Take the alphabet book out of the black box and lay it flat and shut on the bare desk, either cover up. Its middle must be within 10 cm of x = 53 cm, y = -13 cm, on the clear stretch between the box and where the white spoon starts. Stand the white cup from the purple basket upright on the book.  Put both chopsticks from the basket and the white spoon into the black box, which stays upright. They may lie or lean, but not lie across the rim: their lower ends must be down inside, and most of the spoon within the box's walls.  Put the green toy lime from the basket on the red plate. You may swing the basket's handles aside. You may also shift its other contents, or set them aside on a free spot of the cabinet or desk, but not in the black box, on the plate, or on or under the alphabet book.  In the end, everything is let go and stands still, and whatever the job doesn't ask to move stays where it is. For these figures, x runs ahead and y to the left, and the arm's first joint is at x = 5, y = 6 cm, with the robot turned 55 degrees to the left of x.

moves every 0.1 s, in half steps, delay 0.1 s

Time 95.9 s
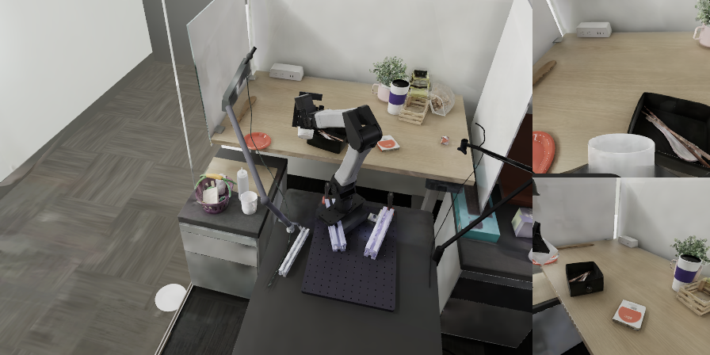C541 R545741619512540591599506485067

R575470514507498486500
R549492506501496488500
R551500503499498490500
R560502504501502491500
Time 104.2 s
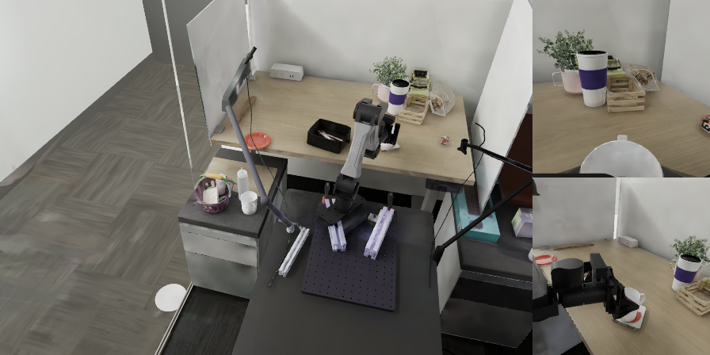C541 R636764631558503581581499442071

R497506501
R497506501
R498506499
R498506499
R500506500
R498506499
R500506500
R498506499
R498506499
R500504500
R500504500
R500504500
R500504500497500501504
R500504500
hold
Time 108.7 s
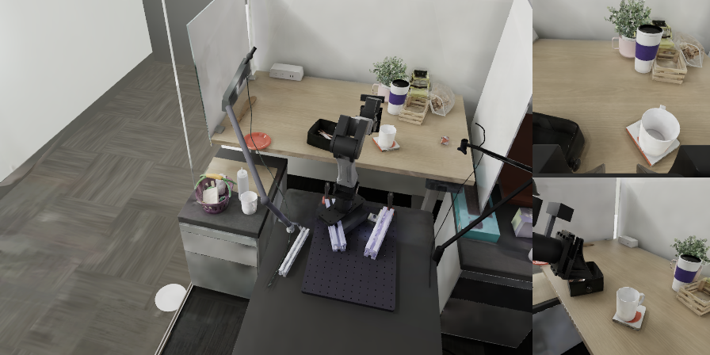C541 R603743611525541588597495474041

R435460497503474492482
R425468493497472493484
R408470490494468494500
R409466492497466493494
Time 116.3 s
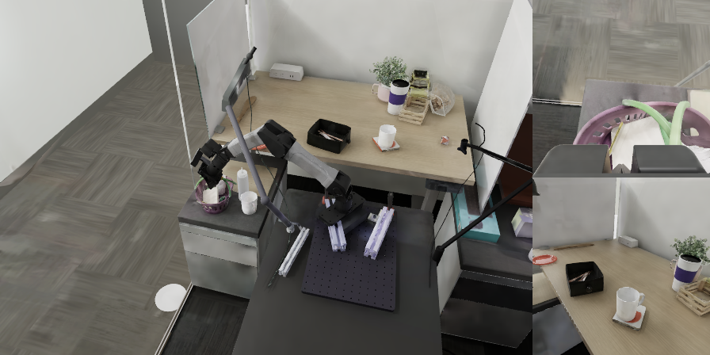C541 R433808587443582511519500598000

R501508496
R501508496
R501504496
hold
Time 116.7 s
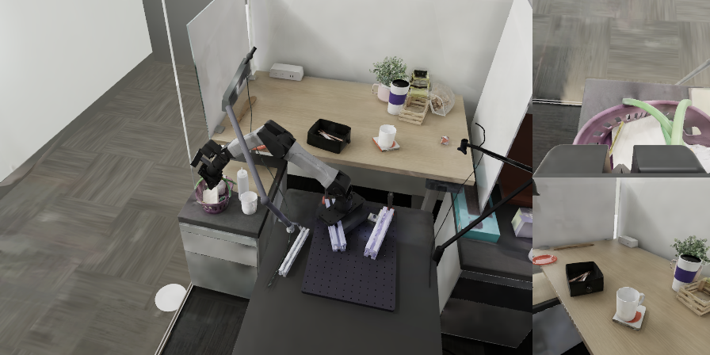C541 R433809586444582511520501598000

hold
hold
hold
hold
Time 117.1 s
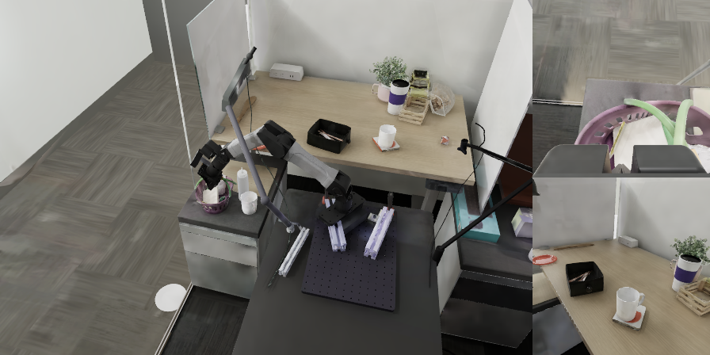C541 R433809586444582511520501598000

hold
R504494508
R506488516
R507480522
R510474528
R506468531
R507464536
R507460540
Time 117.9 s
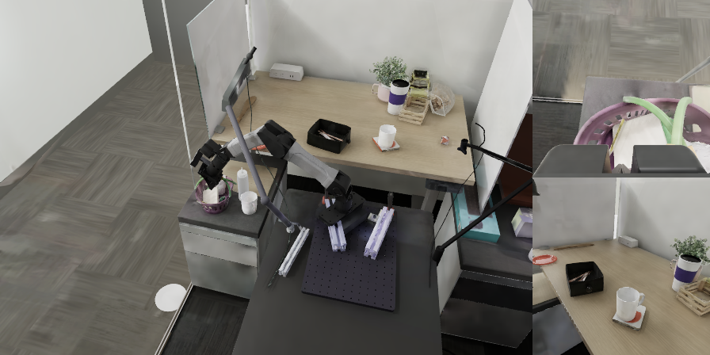C541 R434808587445583510521502598000

R507456540
R506454538
R504452537
R503450538504498505500
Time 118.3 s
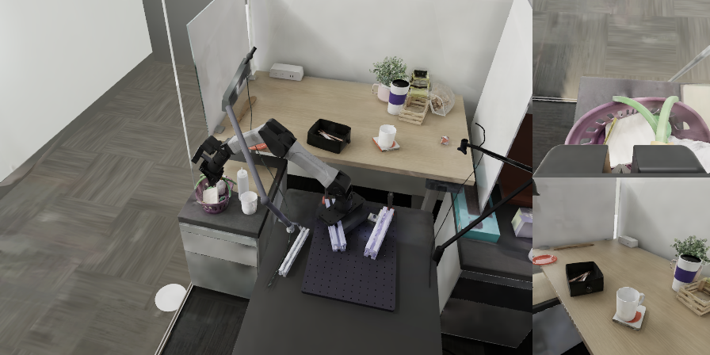C541 R435806590446584510521502598000

R503446538504498505500
R504444541503498507500
R504442541503498507500
R504440541503498507500
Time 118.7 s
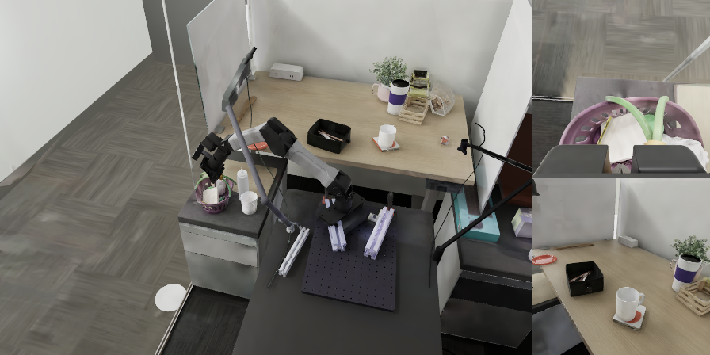C541 R436803593447584510522502598000

R502440540504498508500
R499446533504498508500
R499452526503498507500
R497454522503498507500
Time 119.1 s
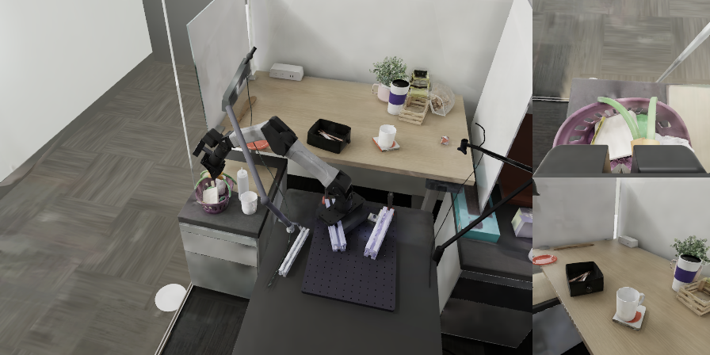C541 R437801595447584511522501598000

R498456521503498507500
R499460519503498507500
R502462518503498507500
R499462516503498507500
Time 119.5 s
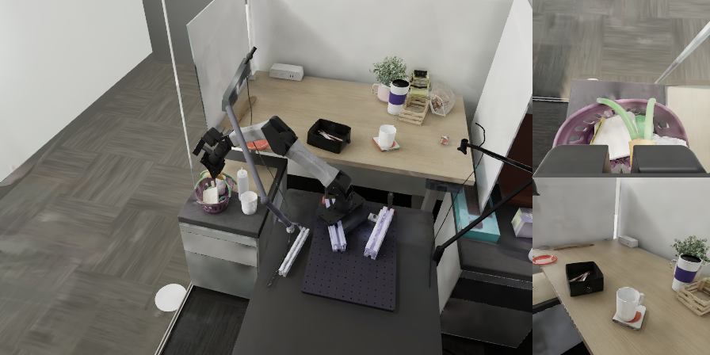C541 R437801596447584511522501598000

R497464512501498506500
R496470507
R494480506
R494488501
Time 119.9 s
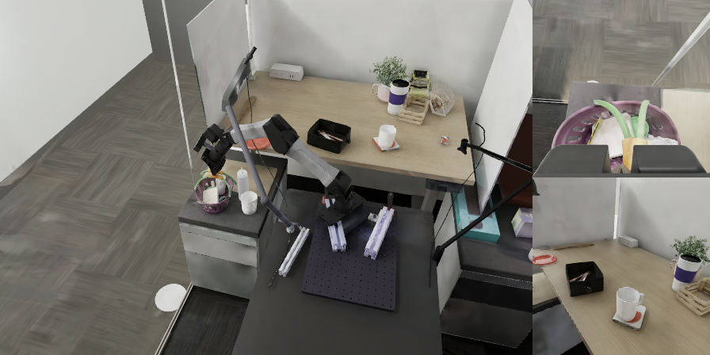C541 R437796598445583511521501598000

R497496498
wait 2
R498498499
R498496499502500501500
R498496499
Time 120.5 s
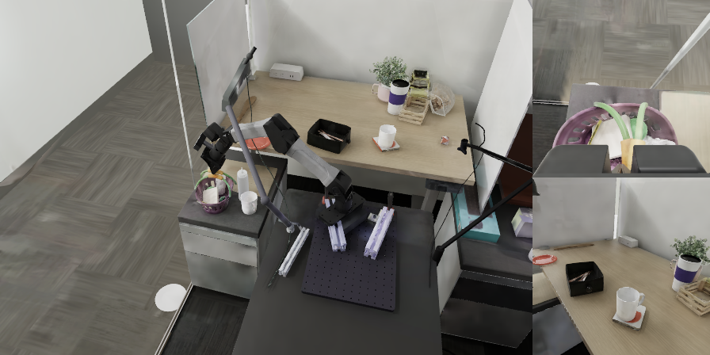C541 R436796598444582511521501598000

hold
hold
R501506498
R502508497
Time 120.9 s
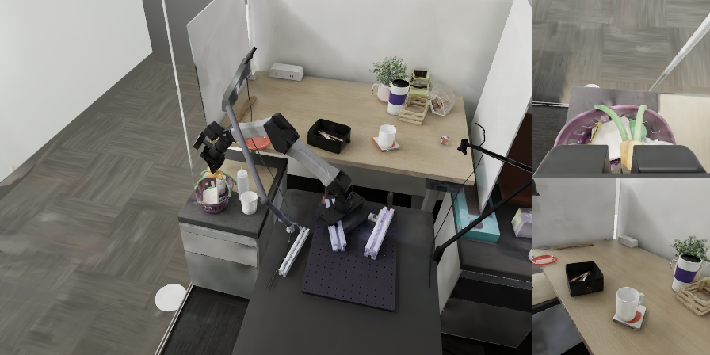C541 R436794598443582512521501598000

R502508497
R504508498
R504508498
R504508498
R506508499
R506508499
R506508499
R503506499
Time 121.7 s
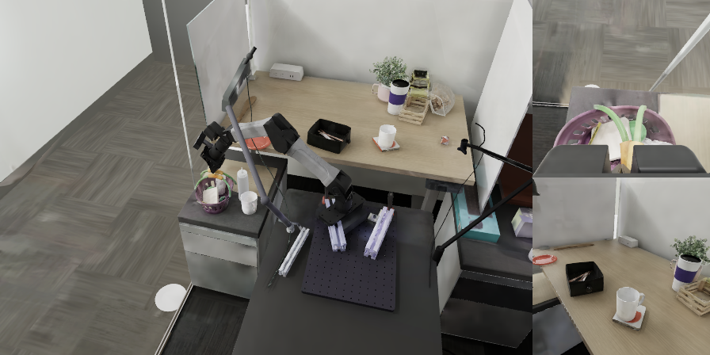C541 R436795598444582511521501598000

R503502499
hold
hold
hold
hold
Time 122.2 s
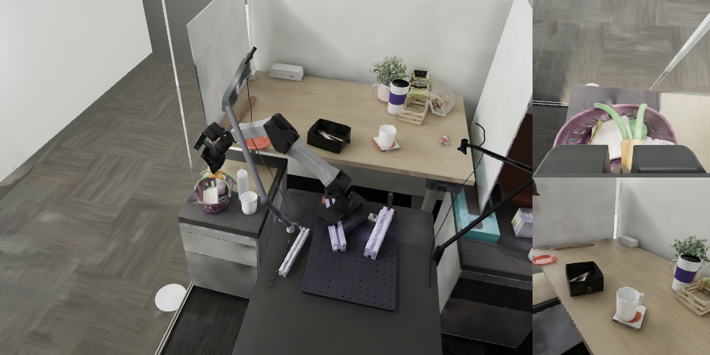C541 R436795598444582511521501598000

hold
R505500511500502500500
R511500519500504500500
R516500527500506500500
R520500535500508500500
R522500539500508500500
R524500540500508500500
R523500537500508500500
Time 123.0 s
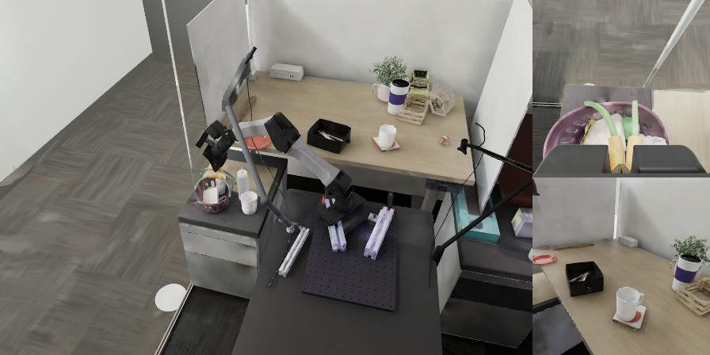C541 R439795603444582513524501597000

R522500536500508500500
R521504533500508500500
R518506531500506500500
R513524521
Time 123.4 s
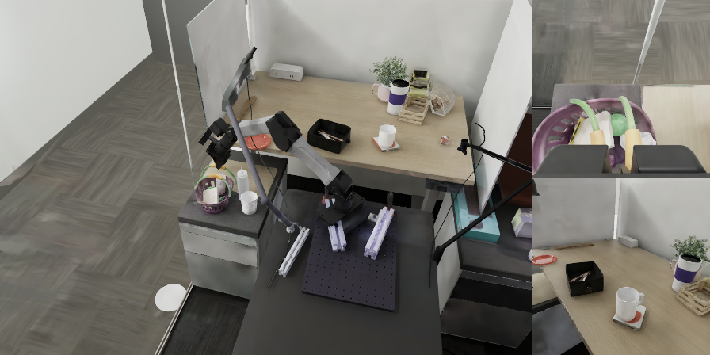C541 R442795608445582515528501596000

R508540513
R507556504
R508570498
R514576507496500495500
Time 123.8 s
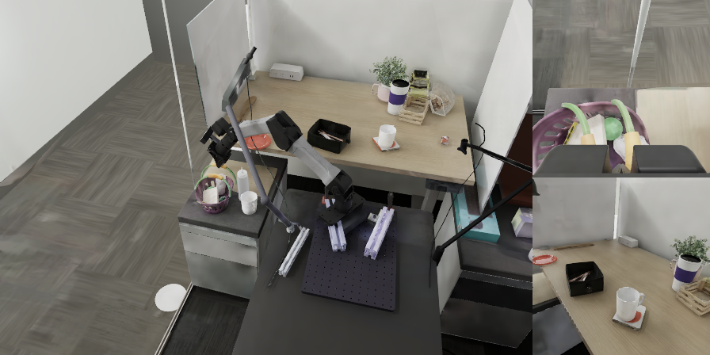C541 R441796610442579518529499596000

R519584515494500494500
R527588525494498494500
R530586534493498496500
R525572538494498498500
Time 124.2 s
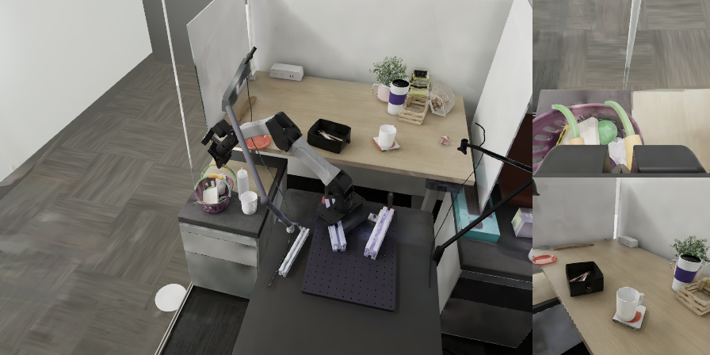C541 R442801614442579519529499596000

R517558535496496502500
R506546523497496505500
R499542516497494505500
R501546513496496502500
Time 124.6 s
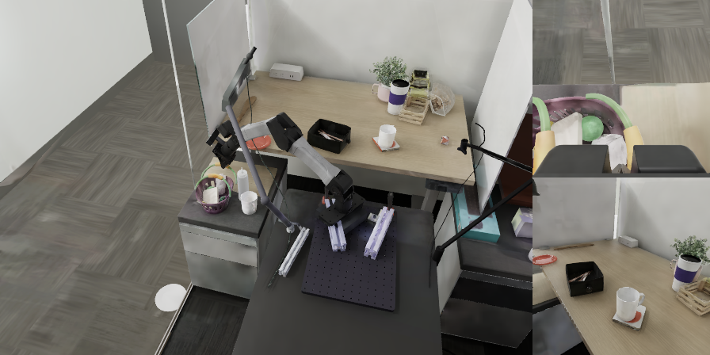C541 R445804618440578519529499596000

R504552515
R504550512
R503550509
R501548510
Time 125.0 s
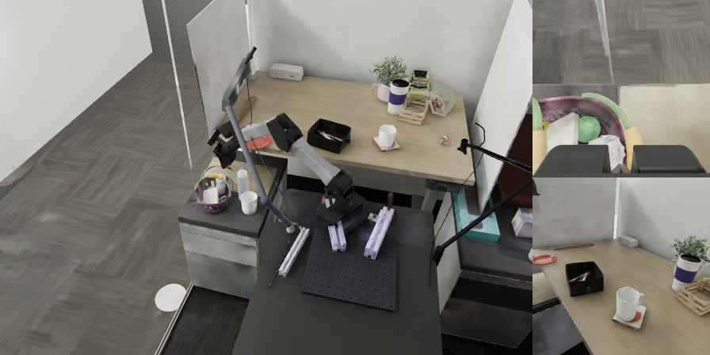C541 R445806620440578518528499596000

R501550510
R502552511
R502548508
R501542506
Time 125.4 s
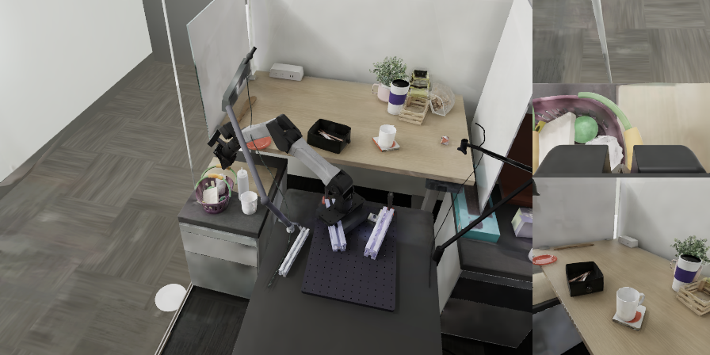C541 R445808621440578518528499596000

R501538506
R501536506
R501536503
R501536503
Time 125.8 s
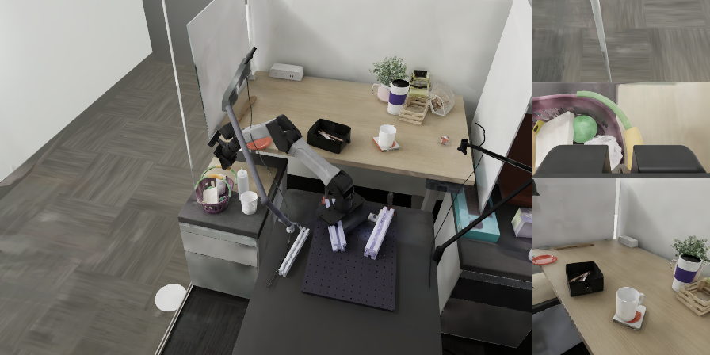C541 R445809621440578518528499596000

R504534501
R504524501
R500510500
hold
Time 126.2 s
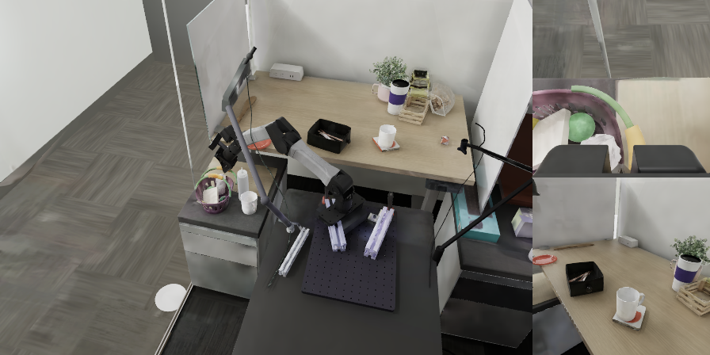C541 R446814621440578516528501596000

R497494501
hold
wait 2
R495490482500484500500
R489480469501466503500
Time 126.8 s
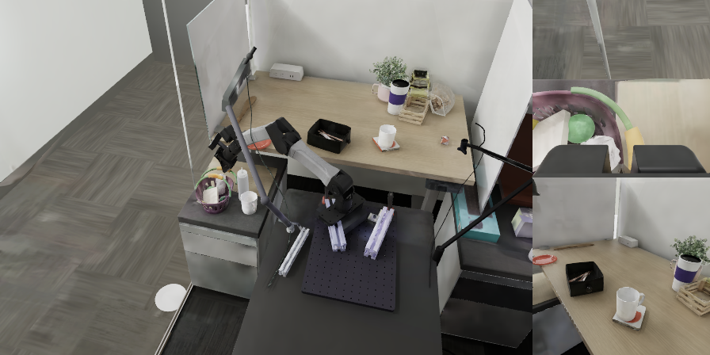C541 R445813621440578516527501596000

R484470456501454503500
R477458451503446507500
R470444451505444511500
R462430453507442514500
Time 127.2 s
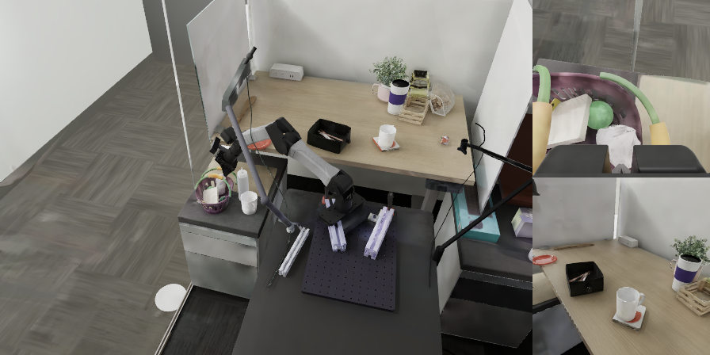C541 R447814614440580499505505600000

R457422450508444517500
R452418446509446518500
R452418442508460517500
R452412442509474516500
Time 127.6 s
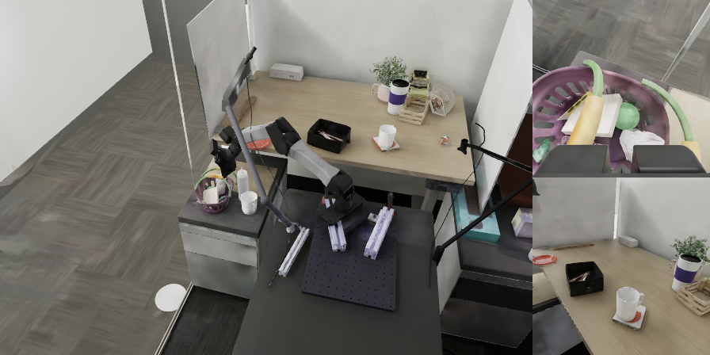C541 R445811607439578483481506598000

R457410442508490513500
R464416438506500509500
R474436435502512504500
R480456429498522499500
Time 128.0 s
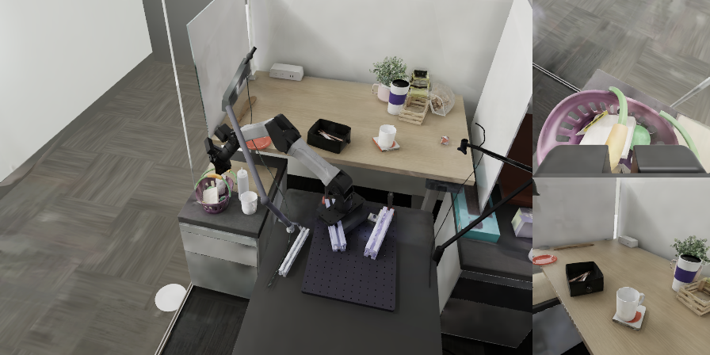C541 R439801600434574484476500597000

R485474425497524498500
R489484423495524497500
R492492425494520494500
R494500426494516494500
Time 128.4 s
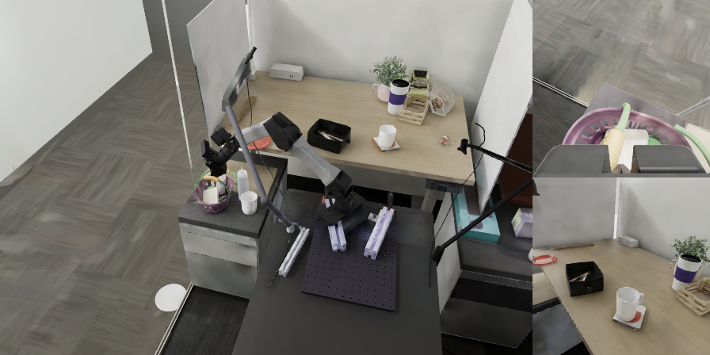C541 R435800591432573490485500599000

R494508429497510493500
R497518426497508493500
R511494473497524493500
R518464519498540496500
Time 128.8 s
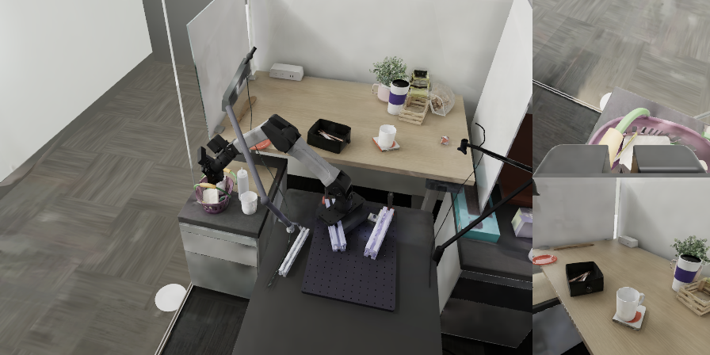C541 R434804581434574491488501599000

R522444550500552500514
R519430565502558504506
R516436563501562506507
R518452553498564506500
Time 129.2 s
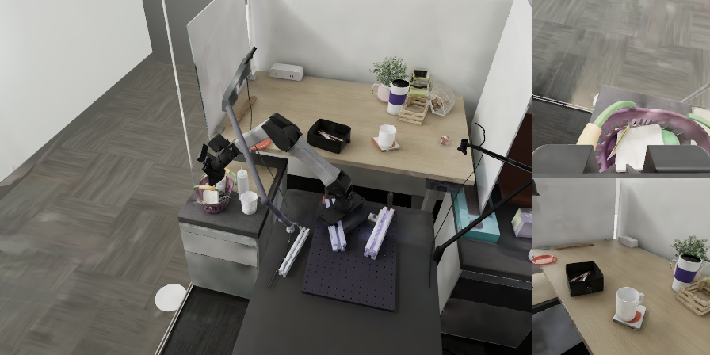C541 R435799588433574506511501599002

R519472539496564507512
R522482532496562507505
R522484529496564507510
R519478529497564508506
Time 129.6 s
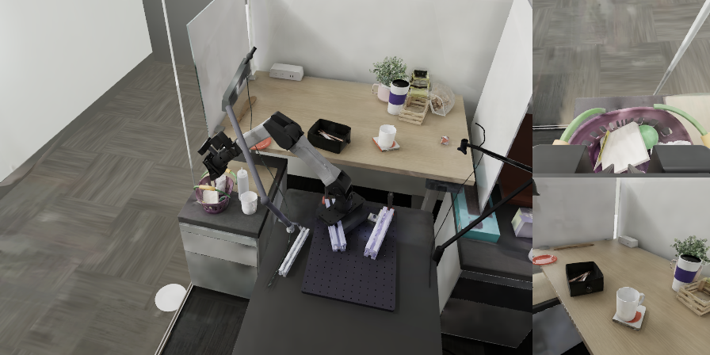C541 R437799594435573524537503593016

R516474530499564509510
R514474529498564511506
R514478526498562511510
R512482522498562511506
